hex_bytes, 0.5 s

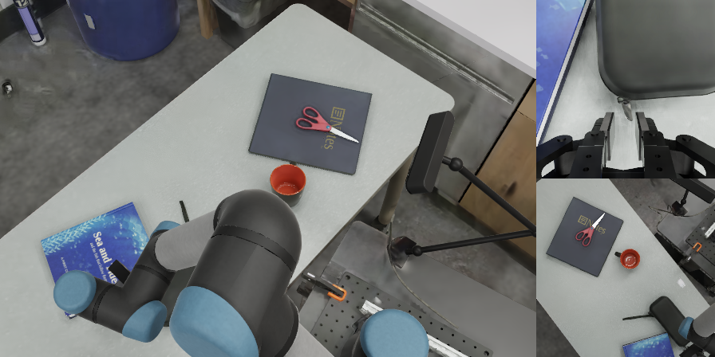R -303 1264 393, 14 98 16, 74 0 -67, 18. Camera 1304, 0 86 51, 100 0 0

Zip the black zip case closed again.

817801839800800800C9A
